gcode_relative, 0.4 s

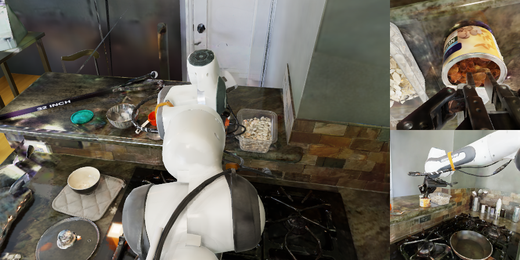R 826 89 250, 45 -8 -89, 17 98 0, 19. Camera -46 -3 882, 78 14 -61, 18 -98 0

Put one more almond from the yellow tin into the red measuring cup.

G91 G1 X10.9 Y67.5 Z29.6 A-0.2 B-4.2 C3.0 S0.0
